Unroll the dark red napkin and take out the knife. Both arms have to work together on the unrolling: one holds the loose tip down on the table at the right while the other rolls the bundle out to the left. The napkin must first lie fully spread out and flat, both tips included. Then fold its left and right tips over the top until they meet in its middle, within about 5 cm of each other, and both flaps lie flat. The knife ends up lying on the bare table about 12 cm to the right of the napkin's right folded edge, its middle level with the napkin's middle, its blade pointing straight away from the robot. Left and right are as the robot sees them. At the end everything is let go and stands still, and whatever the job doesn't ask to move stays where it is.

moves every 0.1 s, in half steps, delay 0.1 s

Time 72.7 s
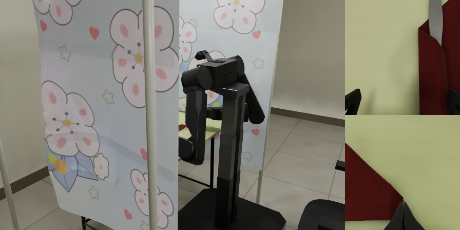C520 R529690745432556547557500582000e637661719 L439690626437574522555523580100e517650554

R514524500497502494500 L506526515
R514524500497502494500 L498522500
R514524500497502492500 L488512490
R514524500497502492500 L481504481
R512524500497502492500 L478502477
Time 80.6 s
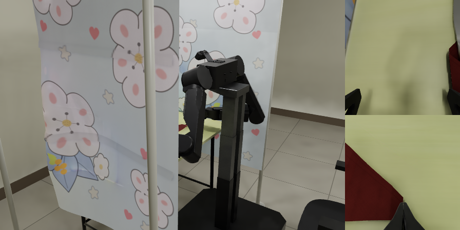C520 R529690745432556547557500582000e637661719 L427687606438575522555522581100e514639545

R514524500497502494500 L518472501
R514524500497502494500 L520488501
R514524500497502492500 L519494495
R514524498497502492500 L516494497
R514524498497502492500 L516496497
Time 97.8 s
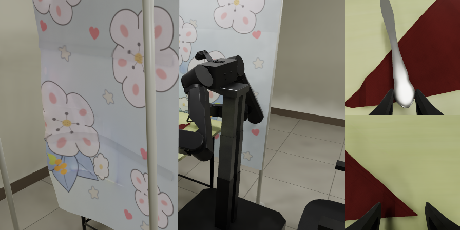C520 R532689749439565546560500580050e637661722 L446677624446560559574500567025e524634540

R511532502
R508528501
R508530499
R510530498
R510526500
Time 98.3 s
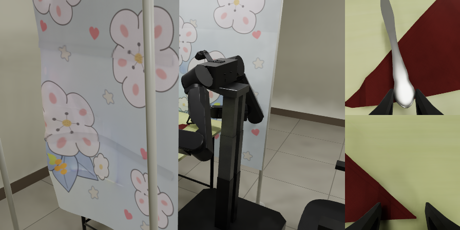C520 R532693750439565546560499580050e637661722 L446677624446560559574500567025e524634540

R510520498
R508516499
R508514499
R508514499
R508514497
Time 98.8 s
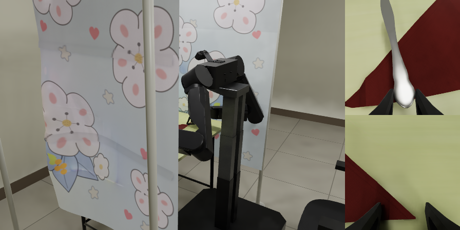C520 R532694750440565546560499580050e637661722 L446677624446560559574500567025e524634540

R506510499
R504506499
R504504499
R502504500
R502504500
R502504500
R502504500
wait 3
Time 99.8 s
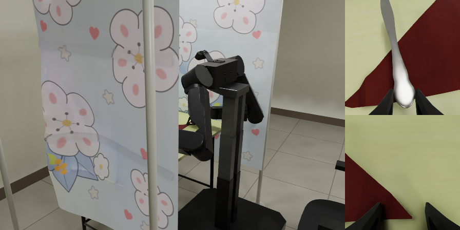C520 R532695750440565546560499580050e637661722 L446677624446561559574500567025e524634540

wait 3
R502504498500500498460
R502504498500500498460
R500504498500502498463
R498504498500502498483
R494504491
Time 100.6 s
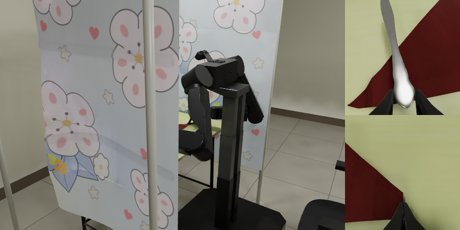C520 R532695749439566545559499581000e636661721 L446677624446561559574500567025e524634540

R492502485
R489498484
R489492482
R489482484
R488472486
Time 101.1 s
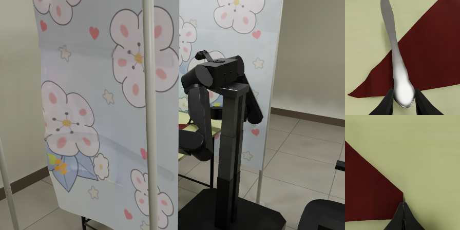C520 R532695748442567546560497580000e635662721 L446677624446561559574500567025e524634540

R479434483
R472398478501500508500
R467408483502500514500
R473440494503500516500
R488474502503502508500
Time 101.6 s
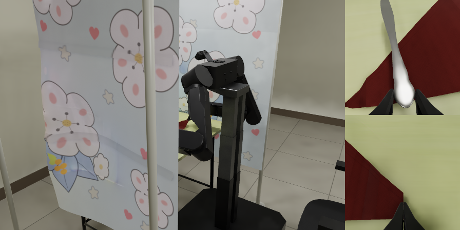C520 R530685743442569544559498581000e633663721 L446677624446561559574500567025e524634540

R492480503503502506500
R492480503503502506500
R492480501501502506500
R492484503
R494486503
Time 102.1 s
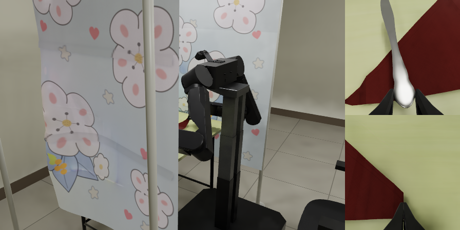C520 R529684743442568544559499580000e632663721 L446677624446561559574500567025e524634540

R497490505
R498494502
R498496502
hold
hold
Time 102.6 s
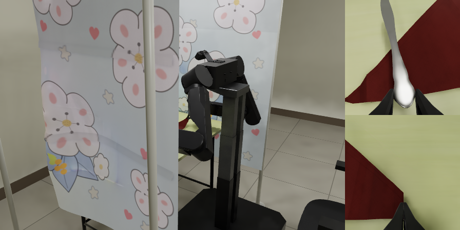C520 R529683743441567545559499580000e631664721 L446677624446561559574500567025e524634540

hold
R495474497500498500500
R490450489
R481430485503494506500
R480432479501494506500
R473426458
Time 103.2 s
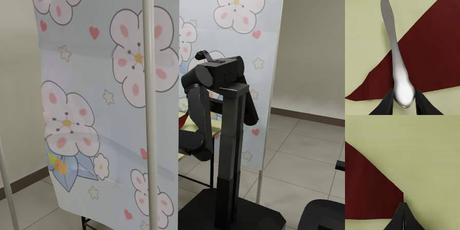C520 R527672743441567545559498580000e625666721 L446677624446561559574500567025e524634540

R456414438
R438416419495494509500
R438430417497494507500
R445460420496494503500
R447476425496494503500e428522402
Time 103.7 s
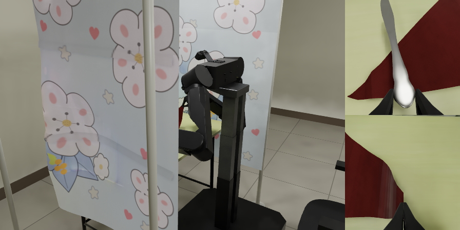C520 R516654727440566545559499581000e604674711 L446677624446561559574500567025e524634540

R462492439e452514402
R462510437494500499500
R462524437
R463530435497494494500
R463536433495494495500e489496435
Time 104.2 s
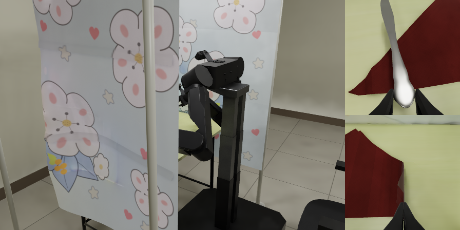C520 R506652714438564545559500581000e592676695 L446677624446561559574500567025e524634540

R481532458497496494500e499498472 Le502500500
R478542449495496493500
R484528466501496496500e498500502 Le502500500
R481534460501494494500
R488524474501494496500e497500509 Le502500500
